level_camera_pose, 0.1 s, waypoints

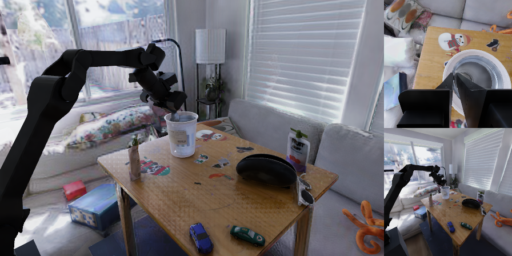R -74 251 798, 43 79 44, 73 -2 -69, 5. Camera 404, -1 37 93, 100 3 0
R482563450543579544573498431005

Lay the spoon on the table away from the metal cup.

R482563450544579544572498431000
